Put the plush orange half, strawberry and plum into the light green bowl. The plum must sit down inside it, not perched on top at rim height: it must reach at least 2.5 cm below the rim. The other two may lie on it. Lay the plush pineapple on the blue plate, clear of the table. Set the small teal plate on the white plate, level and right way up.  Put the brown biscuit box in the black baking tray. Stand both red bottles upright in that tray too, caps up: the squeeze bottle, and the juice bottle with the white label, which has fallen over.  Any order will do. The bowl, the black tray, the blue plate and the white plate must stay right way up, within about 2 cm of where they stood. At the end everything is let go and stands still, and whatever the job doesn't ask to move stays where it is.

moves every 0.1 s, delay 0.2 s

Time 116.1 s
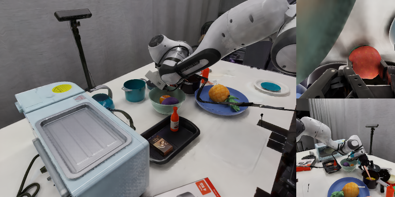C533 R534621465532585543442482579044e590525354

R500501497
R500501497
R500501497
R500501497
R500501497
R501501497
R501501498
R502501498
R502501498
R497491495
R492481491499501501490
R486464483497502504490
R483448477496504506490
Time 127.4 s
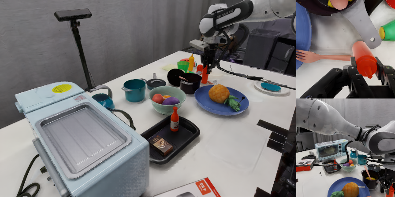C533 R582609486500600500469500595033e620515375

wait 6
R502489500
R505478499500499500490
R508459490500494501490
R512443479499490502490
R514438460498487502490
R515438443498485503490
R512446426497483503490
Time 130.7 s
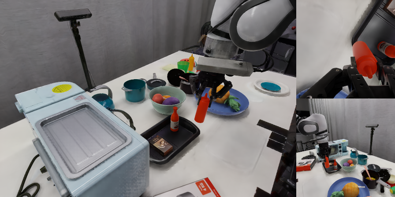C533 R542589371492600497402493517033e632464319

R449535496503484492490
R467542504501489493490
R480543509500494494490
R489536511500497496490
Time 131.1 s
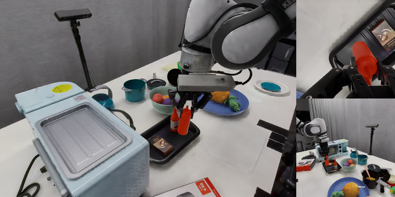C533 R527595364496600500400496498033e623467323

R492527511
R494515510
R495506510
R495501510
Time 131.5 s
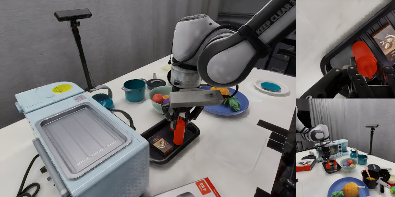C533 R525606364499600498400499494033e615472328

R496499510
R497500510
R498501508
R499502505
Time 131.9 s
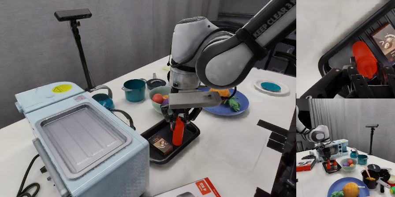C533 R524607365499600499400499493033e614473329

R500502502
hold
hold
R501499499
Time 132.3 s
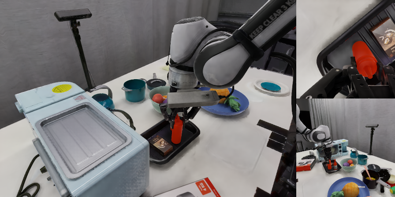C533 R523607367499600500400499493033e613474329

R501498499
hold
hold
hold
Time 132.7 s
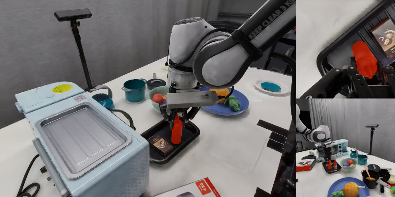C533 R523607367500600500400500494033e613474329

hold
R501499500500500500523
R501499500500500500523
R501499500500500500523
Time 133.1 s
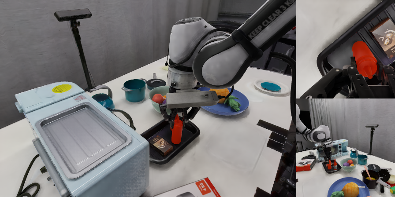C533 R523607367500600500400500494033e613474329

R501499500500500500515
R501499500500500500507
hold
hold
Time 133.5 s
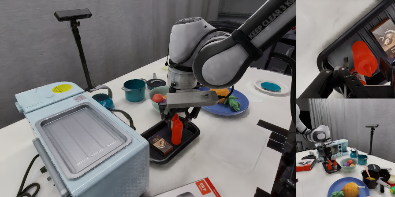C533 R523607367500600500400500494056e613474329

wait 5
R501490500
R501481500
R500464500
R500451499
R500447498
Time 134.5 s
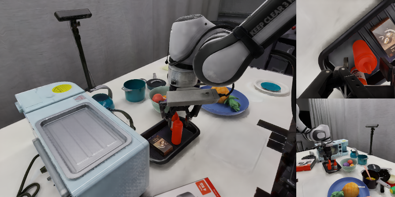C533 R524605367501600500400501494056e614473328

R499448496
R499460494
R498472493
R498487493497499501500
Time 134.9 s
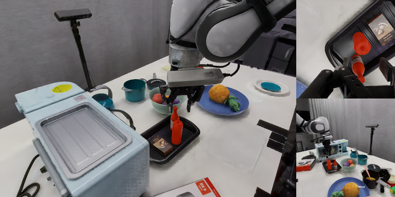C533 R524589369501600502400501495056e620469324

R497497494497499501500
R497502494497499501500
R496503494497499501500
R496503494497499501500
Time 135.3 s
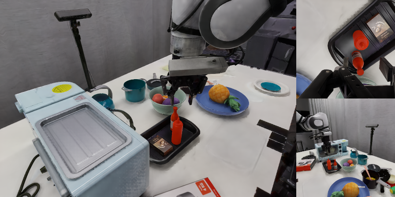C533 R524583368501600503400501495056e623467322

R496503494497499501500
R497503495497498501500
R498503498
R499503500
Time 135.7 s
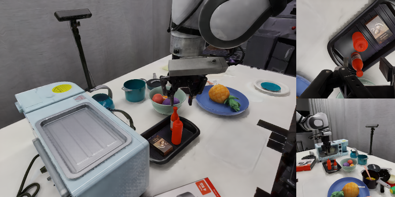C533 R524583367501600501400501495056e623467322

R499503502
R499502502
R498501501
R498500501
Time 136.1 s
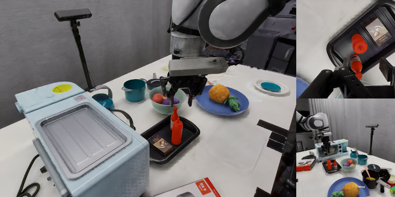C533 R524584367501600500400500494056e623467322

R497500501
R498499501
R498500501
hold
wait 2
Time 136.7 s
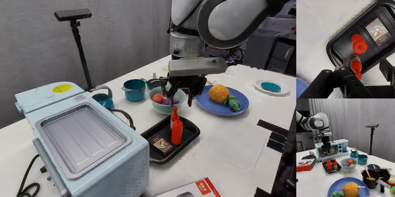C533 R524584367500600500400500494056e622467323

hold
hold
hold
hold
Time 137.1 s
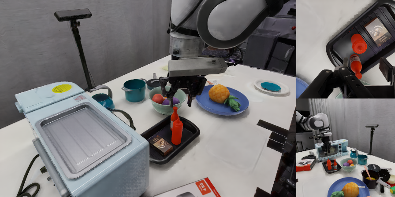C533 R524584367500600500400500494056e622467323

hold
hold
hold
hold
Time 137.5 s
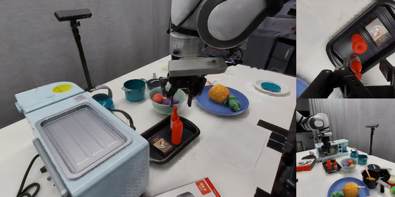C533 R524584367500600500400500494056e622467323

hold
hold
hold
hold
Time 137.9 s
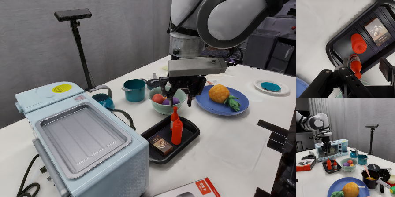C533 R523584367500600500400500494056e622467323

done
